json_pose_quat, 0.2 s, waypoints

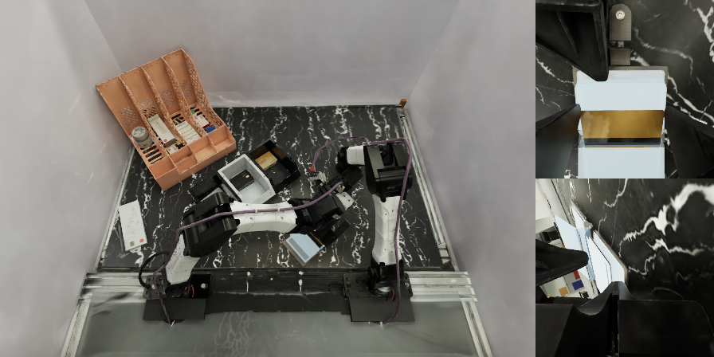R 227 -162 13, -49 71 -51, 32 -40 -86, 0. L 180 -152 42, 36 -46 -81, -78 -63 1, 84. Camera -182 10 962, 51 1 -86, 0 -100 -2
{"right": {"position": [0.227, -0.162, 0.013], "rotation": [0.475, -0.824, -0.275, 0.141], "gripper": 0.000}, "left": {"position": [0.180, -0.152, 0.042], "rotation": [0.136, 0.859, -0.408, 0.277], "gripper": 0.084}}

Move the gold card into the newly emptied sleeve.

{"right": {"position": [0.229, -0.164, 0.007], "rotation": [0.468, -0.825, -0.287, 0.135]}, "left": {"position": [0.183, -0.156, 0.034], "rotation": [0.123, 0.867, -0.416, 0.247], "gripper": 0.079}}
